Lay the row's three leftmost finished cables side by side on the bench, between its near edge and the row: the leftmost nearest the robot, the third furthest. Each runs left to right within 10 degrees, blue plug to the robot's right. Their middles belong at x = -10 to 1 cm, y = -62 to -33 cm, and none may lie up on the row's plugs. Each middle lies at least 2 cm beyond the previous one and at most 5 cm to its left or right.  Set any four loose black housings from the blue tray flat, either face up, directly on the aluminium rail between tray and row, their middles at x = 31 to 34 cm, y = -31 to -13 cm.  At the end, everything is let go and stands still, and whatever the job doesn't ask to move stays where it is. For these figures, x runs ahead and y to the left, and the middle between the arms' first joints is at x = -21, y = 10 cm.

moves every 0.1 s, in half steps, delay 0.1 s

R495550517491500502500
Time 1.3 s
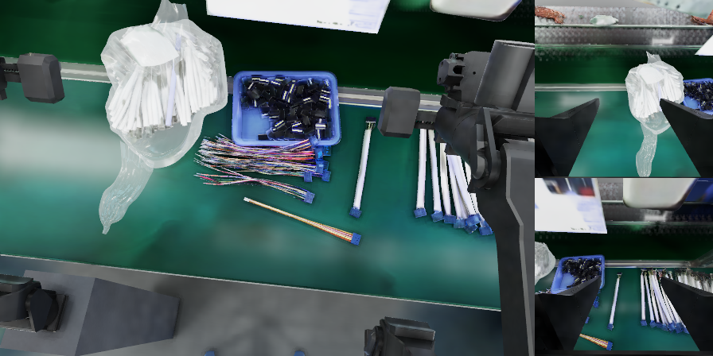C569 R562619325509568573599499489087 L408618342510567574599498488085

R482662542468500505500
R470752539452500507500
R473722511458500505500
R488604497480500501500
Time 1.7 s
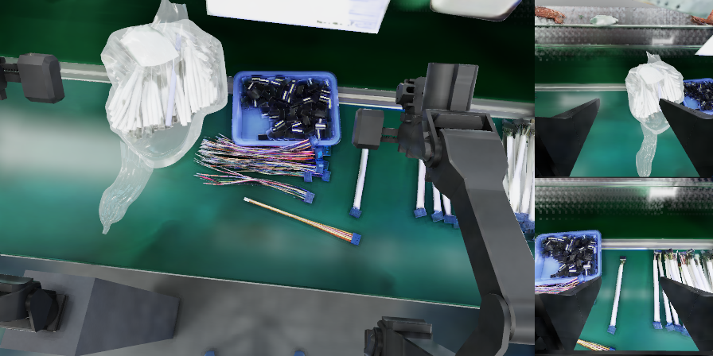C569 R557658329505585553599500490086 L408618342510567574599498488085

R498518501
R500496503
hold
hold
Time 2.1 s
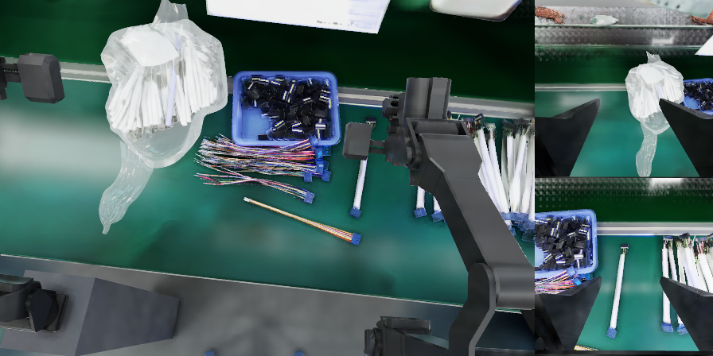C569 R557660329506586551599499489086 L408618342510567574599498488085

R491516502492504503500
R473552501473514508500
R460582498461522508500
R465572495465520505500
R485536497484510502500
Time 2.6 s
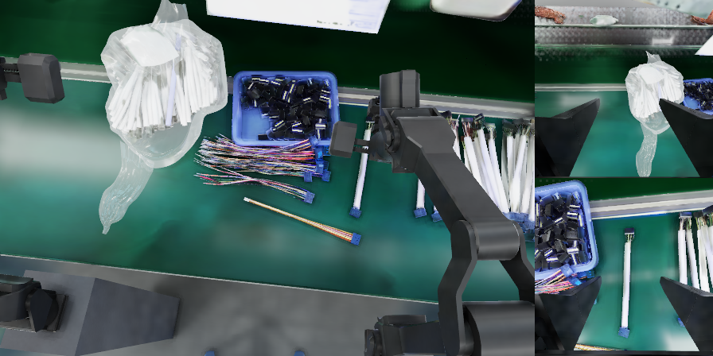C569 R551670329507594534598500479086 L408618342510567574599498488085

R498508501
hold
hold
hold
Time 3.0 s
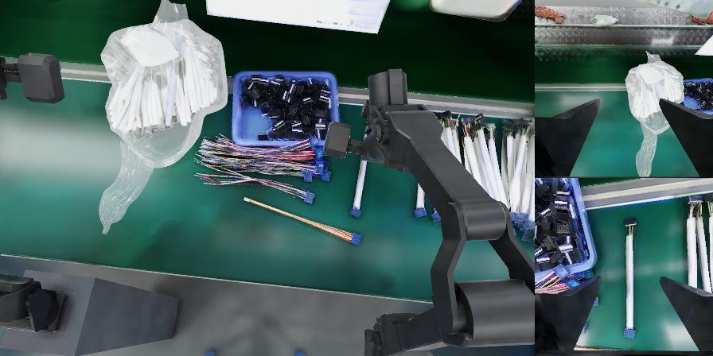C569 R550673329508595530597500476086 L408618342510567574599498488085

R498508488488498502460
R498514478478498505460
R498512478478498505460
R501514489488500502474
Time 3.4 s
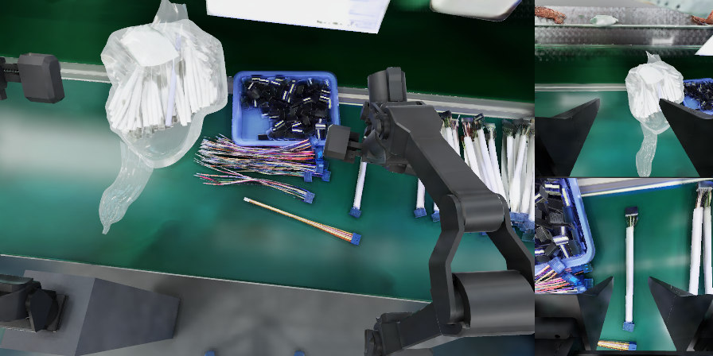C569 R550675326505598520597500477029 L408618342510567574599498488085

R500516500498500501495
R500520500
R500520500
R498520501
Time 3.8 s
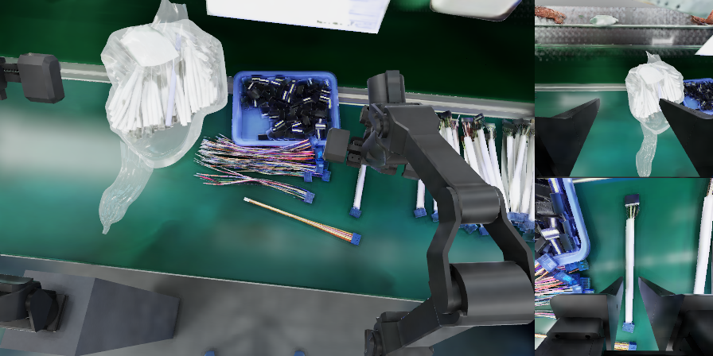C569 R550678325505598519597500477022 L408618342510567574599498488085

R498520501
R500524500
R500526500
R500518500
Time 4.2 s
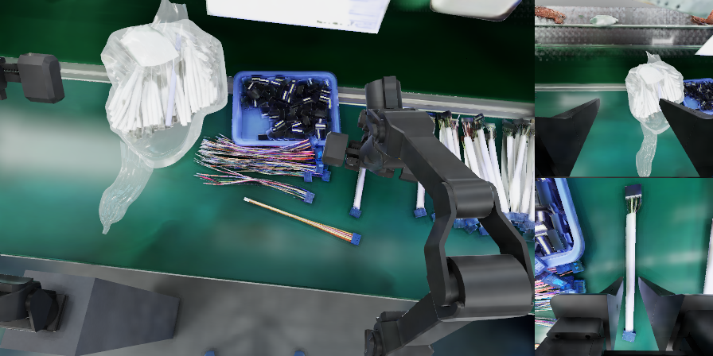C569 R550682326505598519597500477022 L408618342510567574599498488085

R500508500
R500502500500500500484
R500502500499500498484
R500500500500500500495
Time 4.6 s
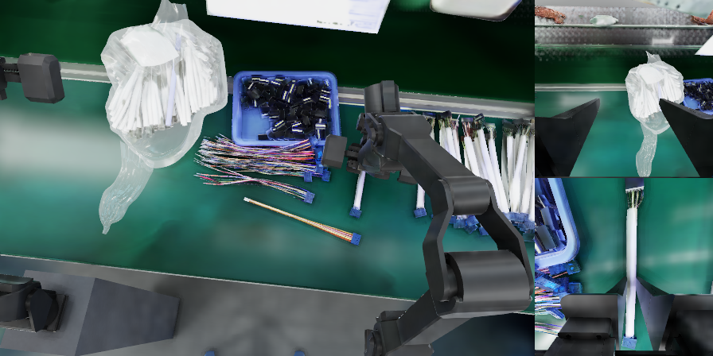C569 R550684326505598519597500477009 L408618342510567574599498488085

hold
hold
hold
R500488500
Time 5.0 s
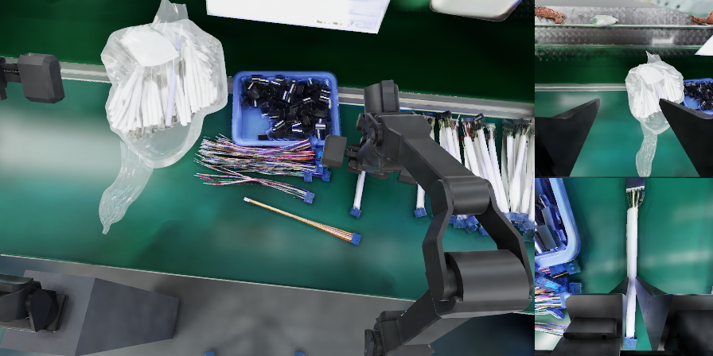C569 R550684326505598519597500478007 L408618342510567574599498488085

R502478499
R500468500
R500468500
R500468500
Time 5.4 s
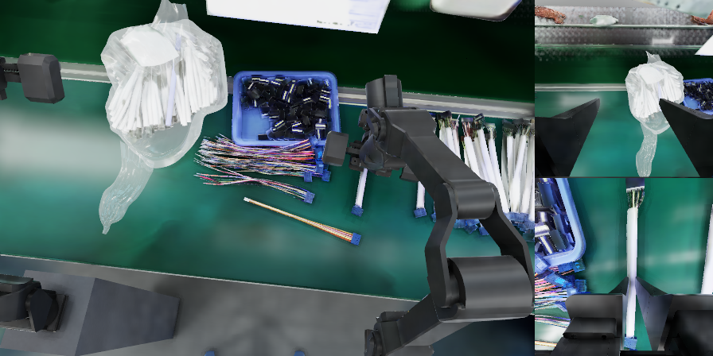C569 R550679325505598519597500477007 L408618342510567574599498488085

R500468500
R500468500
R500474500
R500474500
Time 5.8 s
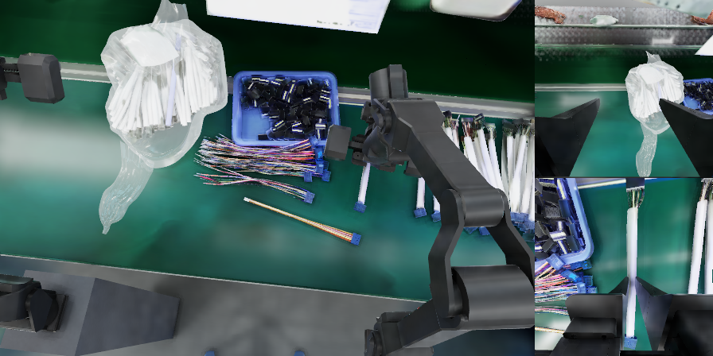C569 R550673325505598519597500477007 L408618342510567574599498488085

R500472500
R500470500
R500468500
R500468500
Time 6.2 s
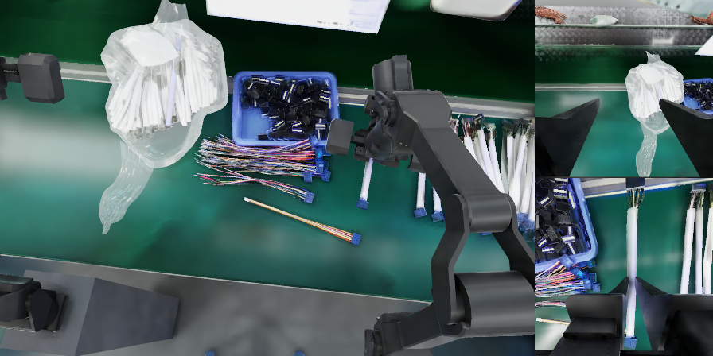C569 R550668326505598519597500477007 L408618342510567574599498488085

R500468500
R502470499
R500474500
R500486500498454488500
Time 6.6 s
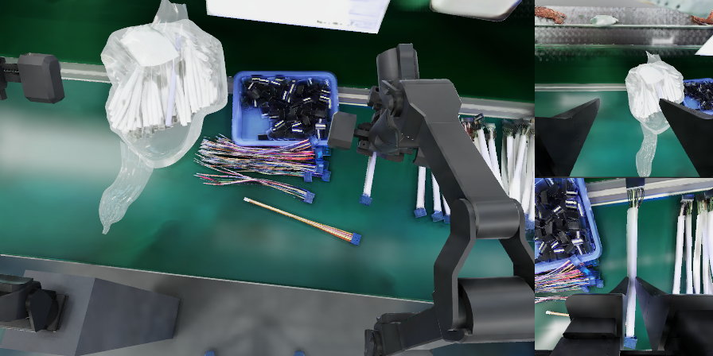C569 R550662326505598519597500477007 L408618342510567574599498488085

R499496498497408477500
R500498500495384471500
R500498500495386471500
R501498502496386472500
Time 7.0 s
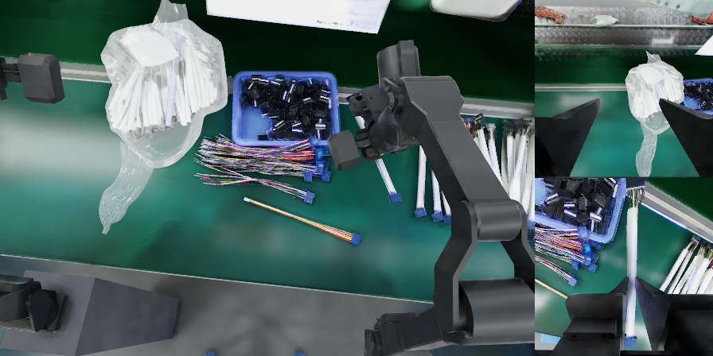C569 R550661325505598519592488537007 L408618342510567574599498488085

R500500500496384472500
R500500500495384471500
R500498500495386471500
R500498500498432484500
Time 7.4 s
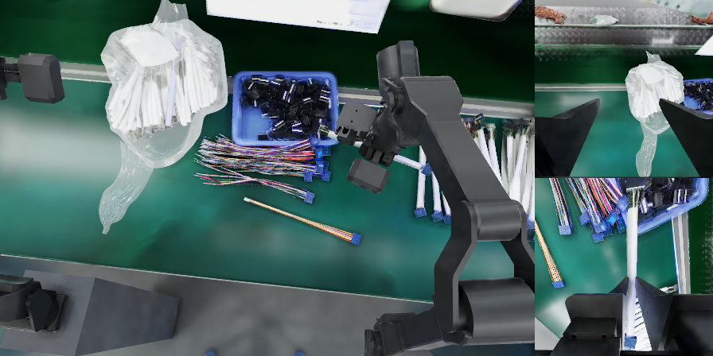C569 R550661325505598520523480595007 L408618342510567574599498488085

R498500501499478496500
hold
hold
hold
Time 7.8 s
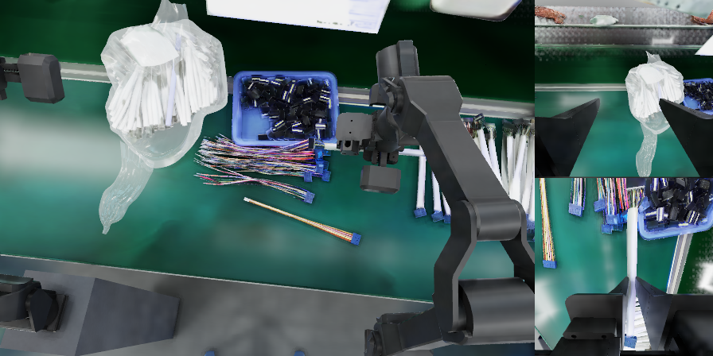C569 R550661325505598520514480597007 L408618342510567574599498488085

hold
R508500497
R527506489497498500500
R552512479493498498500
R575518466490498497500
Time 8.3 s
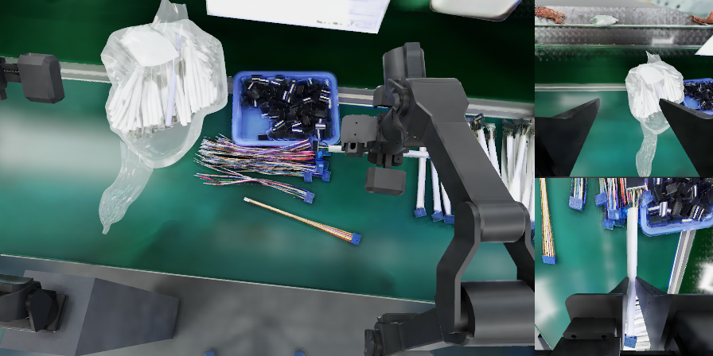C569 R554662324505598518513481597007 L408618342510567574599498488085

R592522452487500500500
R603526436486498501500
R606528421484498502500
R599530406485498507500
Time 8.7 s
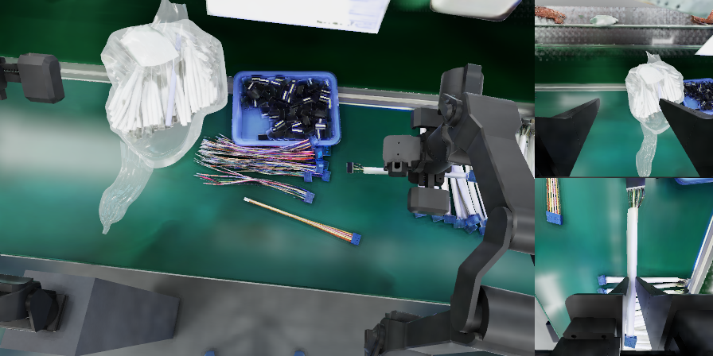C569 R572666313504599509512490599007 L408618342510567574599498488085

R590530395485498510500
R577528391489496512500
R561526387491496515500
R544524388495498517500
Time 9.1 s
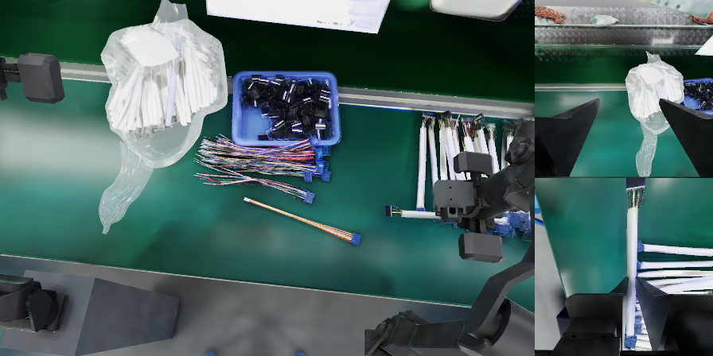C569 R591672289494600501511500599007 L408618342510567574599498488085

R529522395497500515500
R518520407498498514500
R509516421503498513500
R501512438504500512500
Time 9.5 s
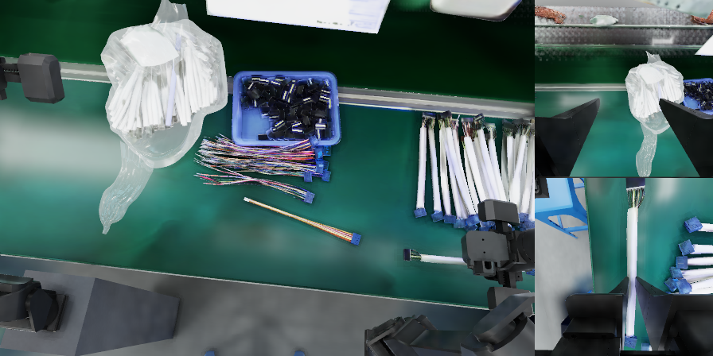C569 R595676270484599501511501599007 L408618342510567574599498488085

R498508456503500508500
R496504475
R497502490
hold
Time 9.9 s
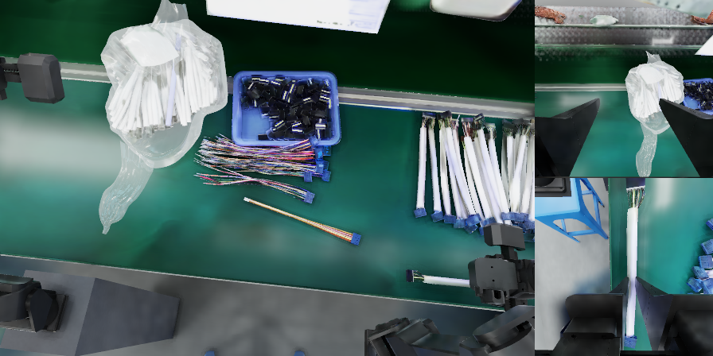C569 R595677264480598502511500599007 L408618342510567574599498488085

hold
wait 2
R500512500
R500524500
R500530500
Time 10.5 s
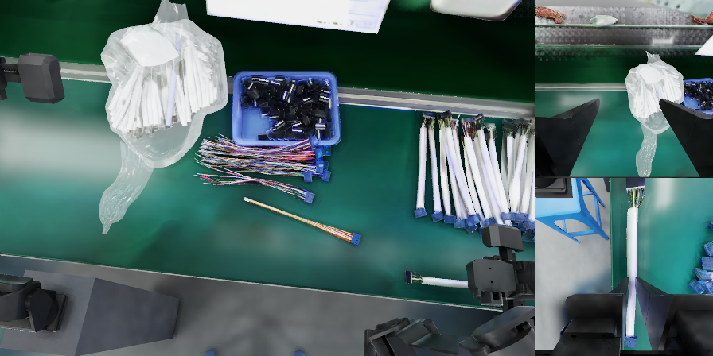C569 R594679264480598502511500599007 L408618342510567574599498488085

R501518502
R501514502
R500514500
R500512500501500502518
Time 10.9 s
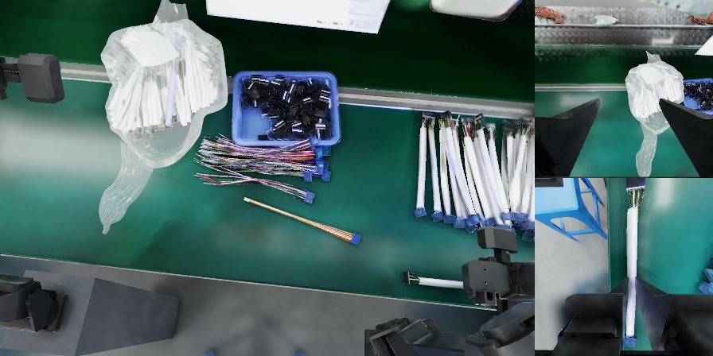C569 R594683264480598502511500599007 L408618342510567574599498488085

R500504500501500502518
R500502500500500500510
hold
hold
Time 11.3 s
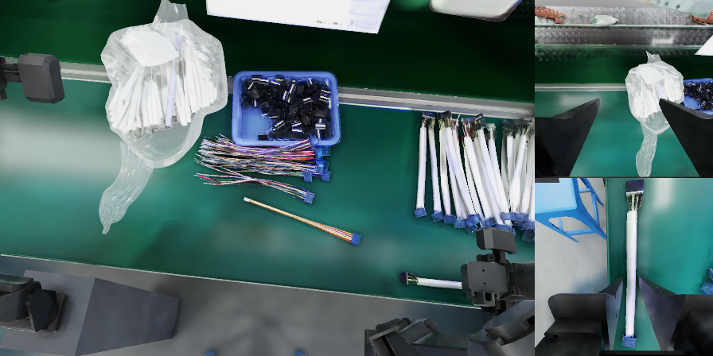C569 R594683264480598503511499599024 L408618342510567574599498488085

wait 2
R500488500
R499476498
R500468500
R500468500
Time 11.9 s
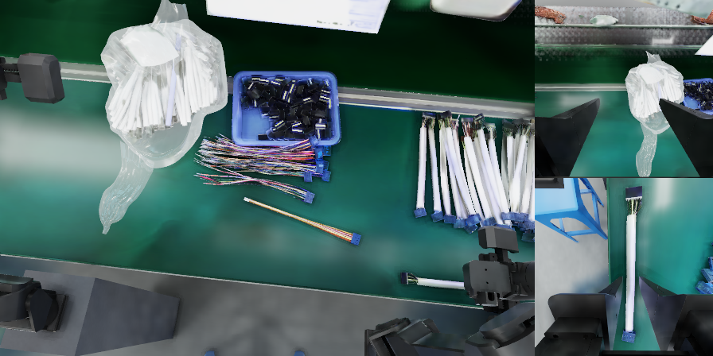C569 R594680264480598503511499599024 L408618342510567574599498488085

R501470502
R500470500
R500470500
R500470500
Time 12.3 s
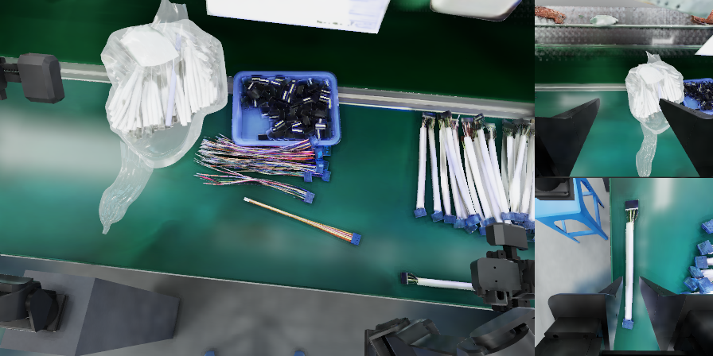C569 R595675264480598503511499599024 L408618342510567574599498488085

R500482500491546502500
R501494502482594504500
R501500502478618505500
R500500500478616505500
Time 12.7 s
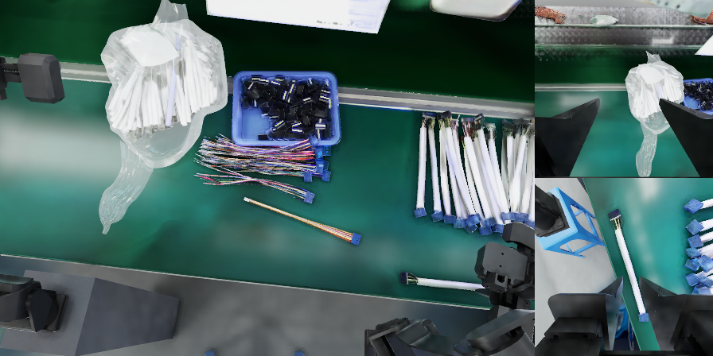C569 R594671264479598502550509586024 L408618342510567574599498488085

R500500500480614503500
R500498500478616502500
R500500500478616505500
R503500500478616505500
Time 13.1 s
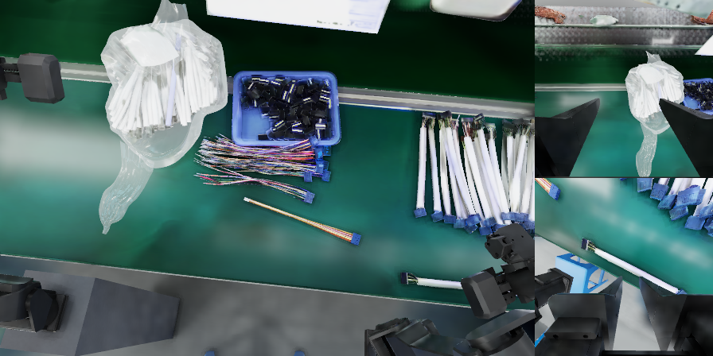C569 R594671264479598502596520522024 L408618342510567574599498488085

R503500500487568503500
R501500502496522501500
hold
hold
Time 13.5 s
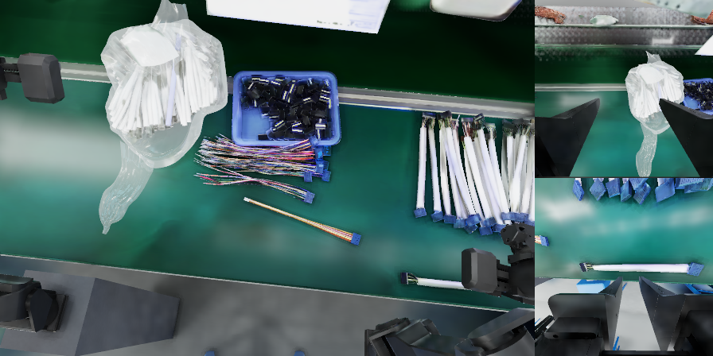C569 R594671264479598501596521481024 L408618342510567574599498488085

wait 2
R503500508500500497500
R512504531501500492500
R519508566503500485500
R522510602508500478500
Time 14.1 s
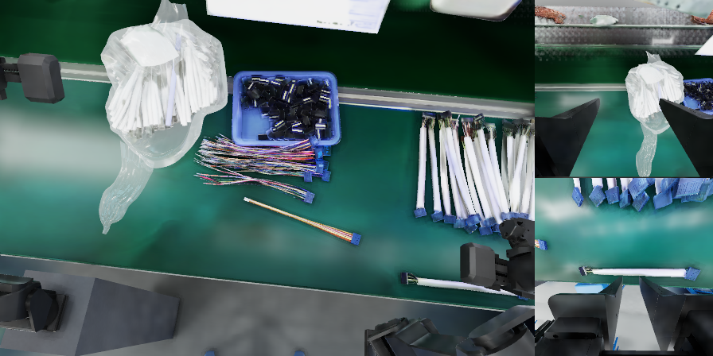C569 R595672268482598501597518482024 L408618342510567574599498488085

R516510633514500476500
R501508655518502478500
R478506668522502480500
R455502668526502484500
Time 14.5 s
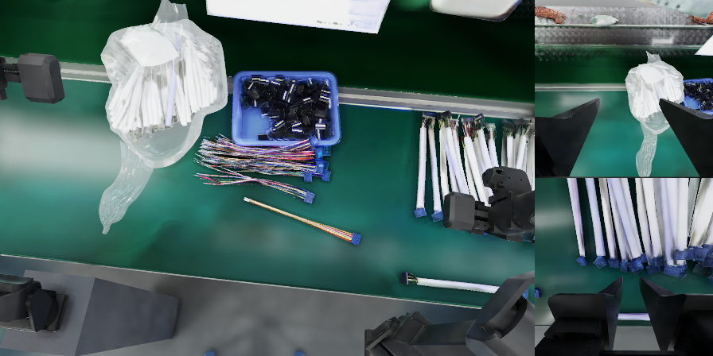C569 R596675300500599512598502482024 L408618342510567574599498488085

R436500658528500490500
R429498633526500494500
R434496601522500498500
R458496559513500500500
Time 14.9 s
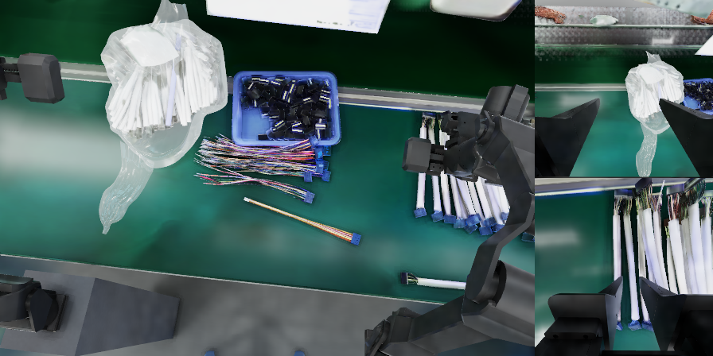C569 R583676327506596529598500482024 L408618342510567574599498488085

R485498522
R498500504
hold
hold
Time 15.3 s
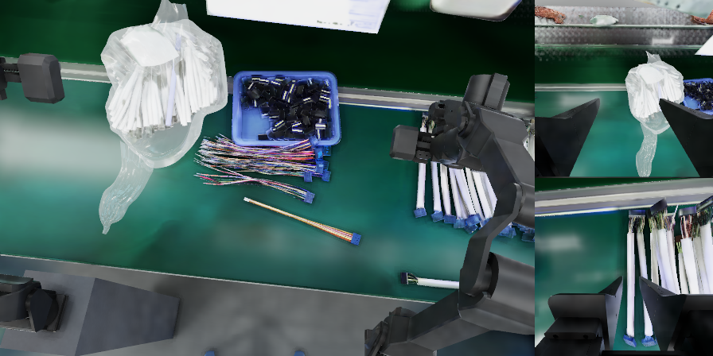C569 R582675330506595531598500482024 L408618342510567574599498488085

hold
R499512493493500501500
R498522488487500503500
R497528487482498504500
R498526488482498504500
R499524493490498500500
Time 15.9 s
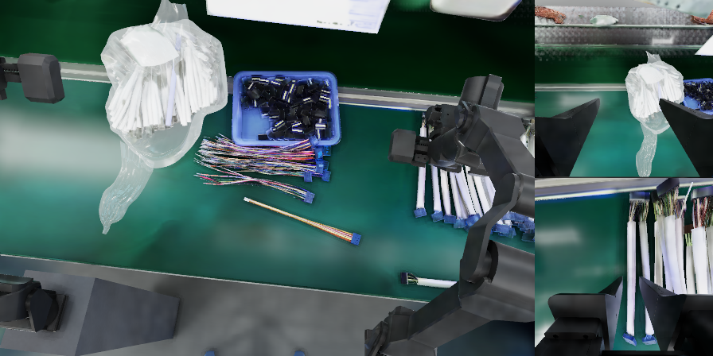C569 R581680328504597522598500482024 L408618342510567574599498488085

R500526497
R500520500
R498510501
R500502500500500500482
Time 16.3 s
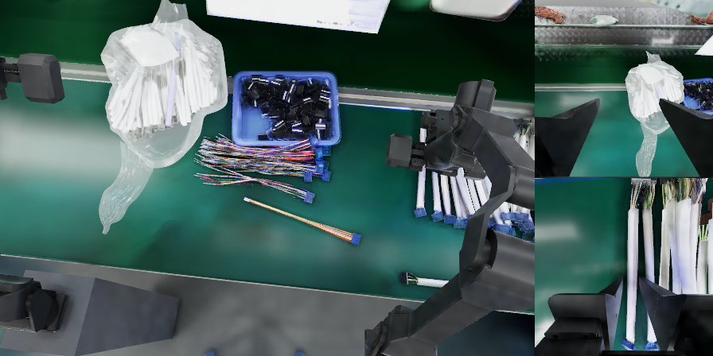C569 R581684327504598519599500483024 L408618342510567574599498488085

R500500500500500500482
R499500498500500500494
hold
hold
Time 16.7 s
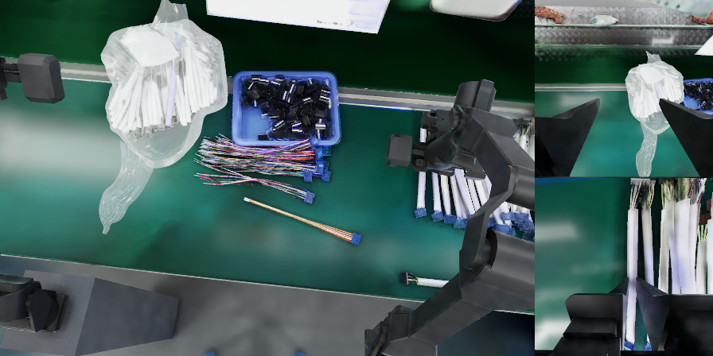C569 R582684327504598520598499483007 L408618342510567574599498488085

hold
R500488500
R500476500
R500468500
R500468500
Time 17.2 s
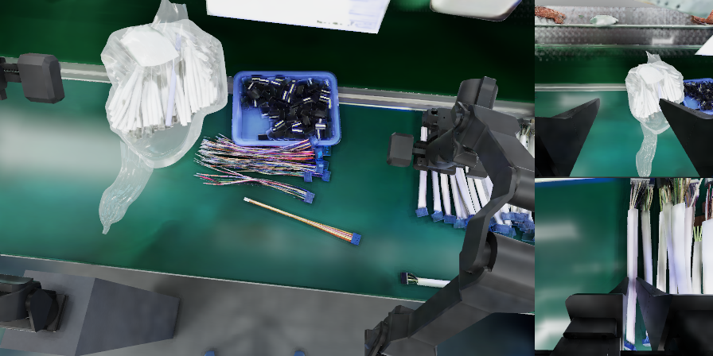C569 R581680327504598519599499483007 L408618342510567574599498488085

R500468500
R501474502
R500474500
R502472499
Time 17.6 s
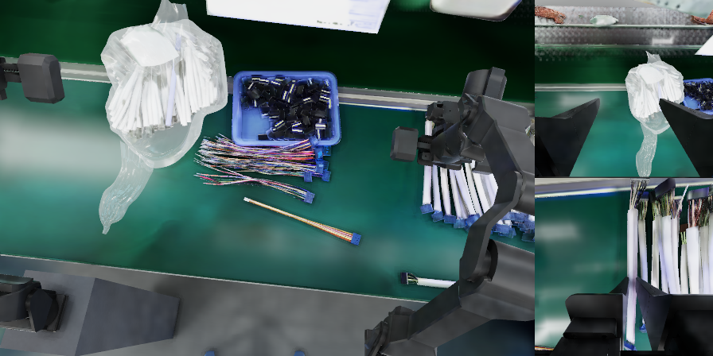C569 R581675327504598519599499483007 L408618342510567574599498488085

R501468502
R501468502
R502470499
R500474500
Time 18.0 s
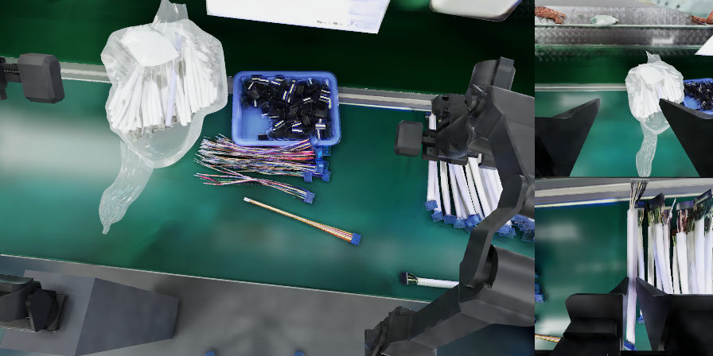C569 R581669327504598519599499483007 L408618342510567574599498488085

R501486502498454488500
R501496502495408478500
R500500500495386471500
R500500500496386472500
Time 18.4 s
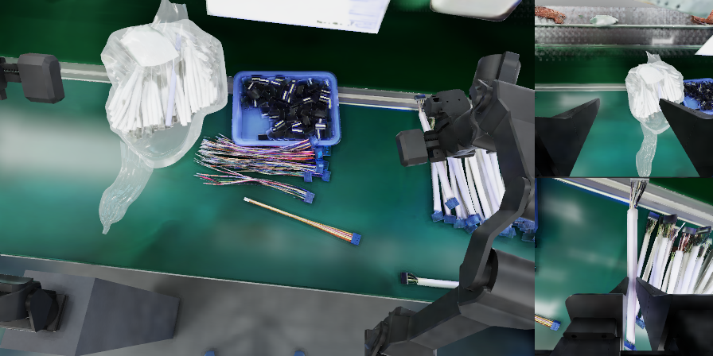C569 R581668326504598519594490534007 L408618342510567574599498488085

R500500500495388471500
R501498502495386471500
R503498500495386471500
R503498500496386472500
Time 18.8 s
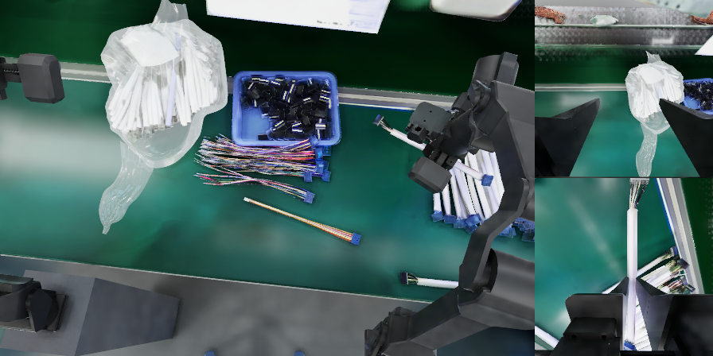C569 R581668326504598520538480590007 L408618342510567574599498488085

R501498502498432484500
R501498502499478493500
hold
hold
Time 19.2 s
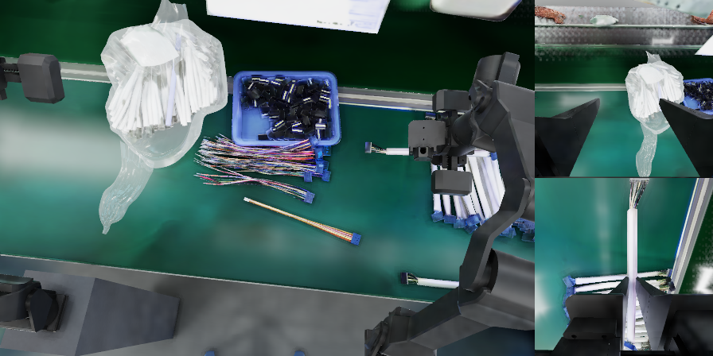C569 R582668326504598520509479597007 L408618342510567574599498488085

hold
hold
R511502488498500501500
R535510454491500502500
R560520409484500505500
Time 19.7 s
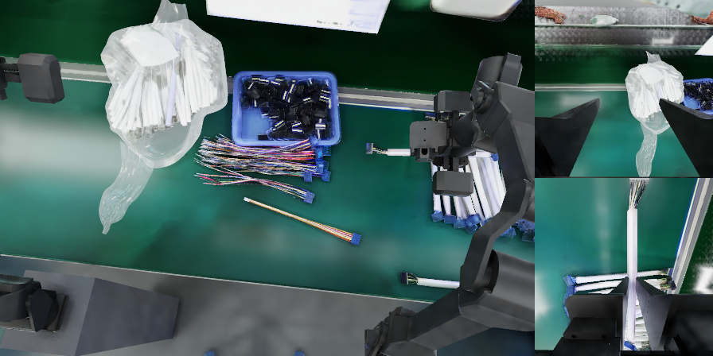C569 R584668325504598520509480598007 L408618342510567574599498488085

R569528368479498509500
R562528343478496515500
R542528334481496518500
R520524339485496522500
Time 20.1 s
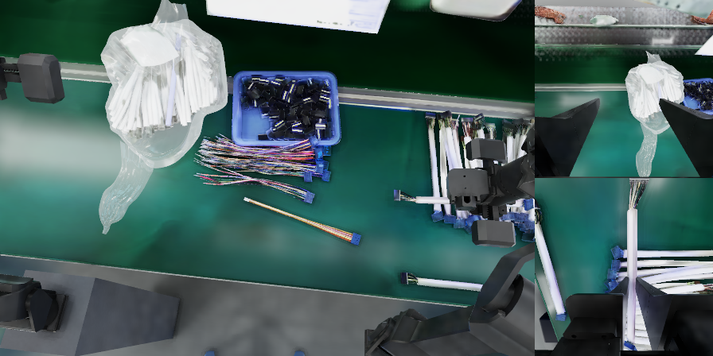C569 R597673293493600505508496600007 L408618342510567574599498488085

R500520362490496523500
R489514396495498519500
R487508439499498511500
R494502477
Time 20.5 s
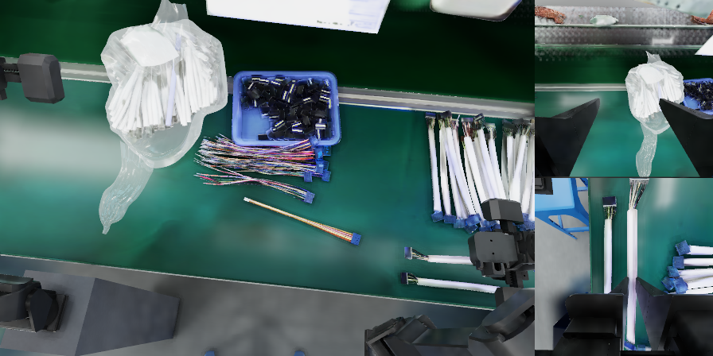C569 R596675273481598501507500600007 L408618342510567574599498488085

R498500497
hold
hold
hold
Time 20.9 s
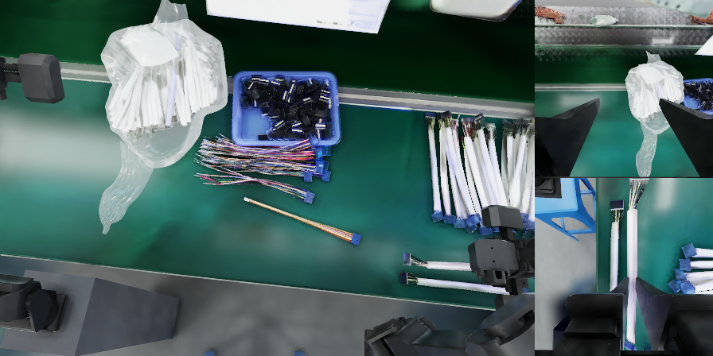C569 R595675271480598502506500600007 L408618342510567574599498488085

hold
R500512500
R502524499
R500530500
R500530500
R500522500
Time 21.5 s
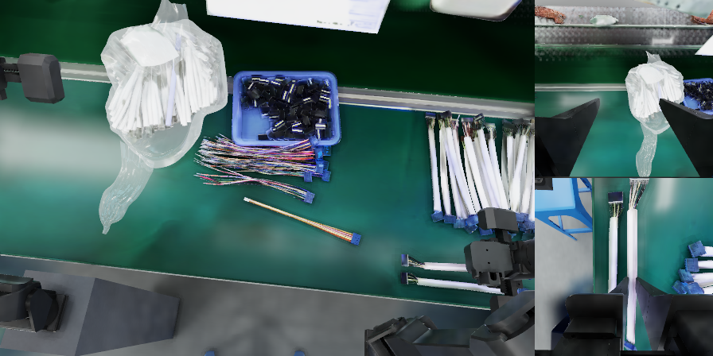C569 R595680271480598502507499600007 L408618342510567574599498488085

R500518500
R500518500
R500512500498500501518
R499506498498500501518
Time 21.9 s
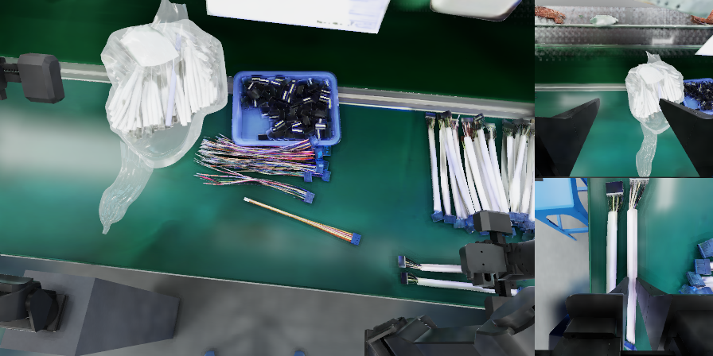C569 R596683272480598502507499600014 L408618342510567574599498488085

R498500501500500500510
hold
hold
hold
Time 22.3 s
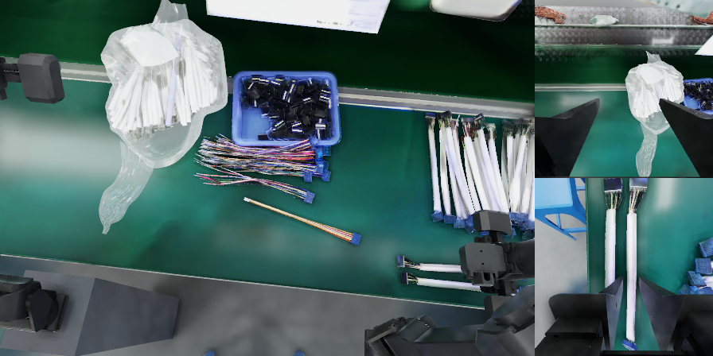C569 R595683272480598502507500600023 L408618342510567574599498488085

hold
R500488500
R500476500
R499470498
R500470500
R500470500
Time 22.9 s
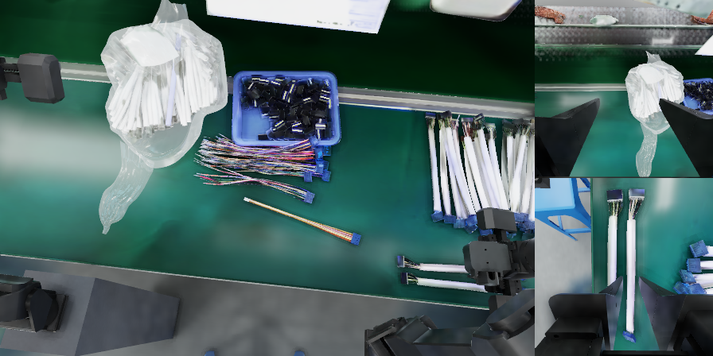C569 R595679272480598502507500600023 L408618342510567574599498488085

R500470500
R500470500
R499470498
R500482500491546502500
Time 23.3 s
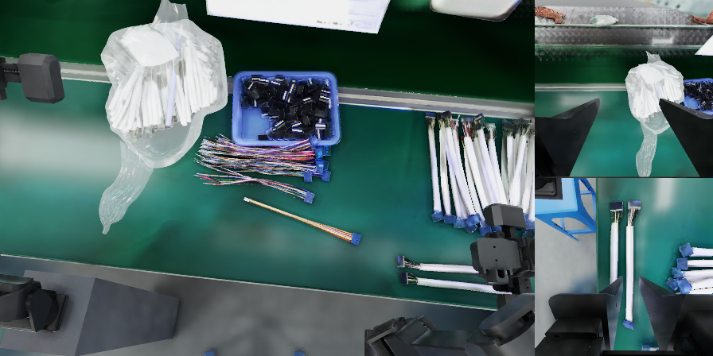C569 R595672272480598502507500600023 L408618342510567574599498488085

R500494500484590502500
R500500500480614503500
R500500500480614503500
R500500500478612505500
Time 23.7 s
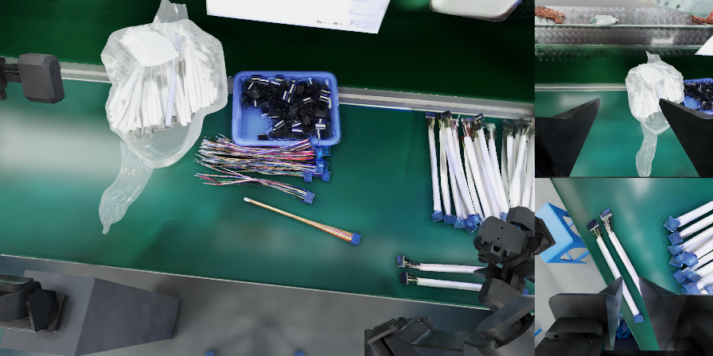C569 R595671272480598502568513572023 L408618342510567574599498488085

R500500500478612505500
R501500502480612503500
R501500502480612503500
R500500500488568502500
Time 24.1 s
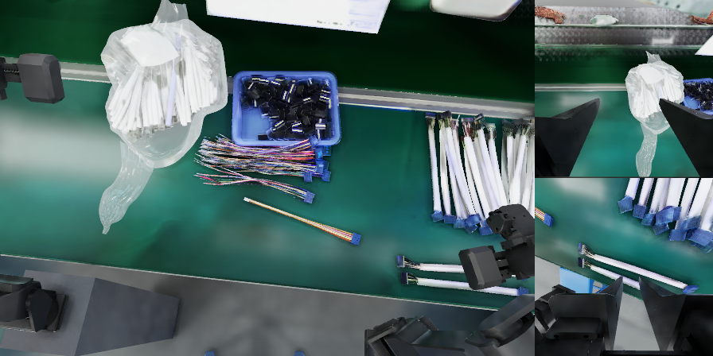C569 R595671272480598501597520510023 L408618342510567574599498488085

R499500498496522501500
hold
hold
hold
